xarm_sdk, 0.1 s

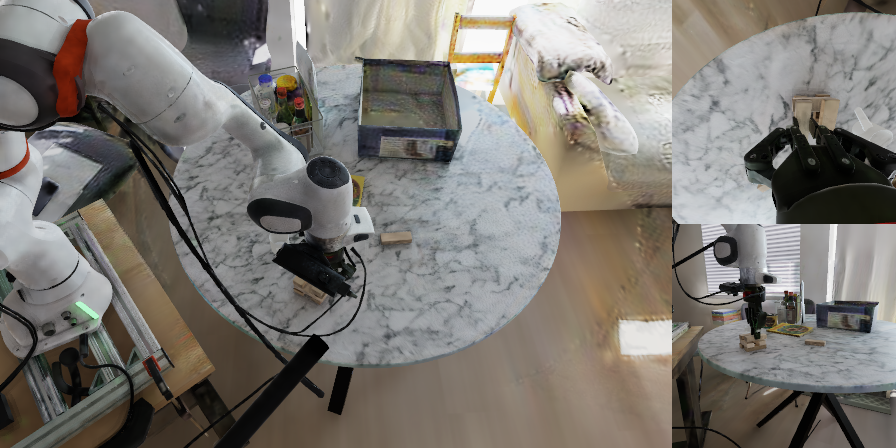R 438 -313 55, -2 2 -100, -32 95 3, 24. Camera 131 -729 942, 38 47 -80, 78 -63 0
arm.set_servo_cartesian([438.0, -312.5, 54.6, 178.4, -0.8, -161.1])
arm.set_gripper_position(237)

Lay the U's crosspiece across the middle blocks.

arm.set_servo_cartesian([433.9, -311.5, 53.6, 179.4, -0.1, -160.1])
arm.set_gripper_position(112)
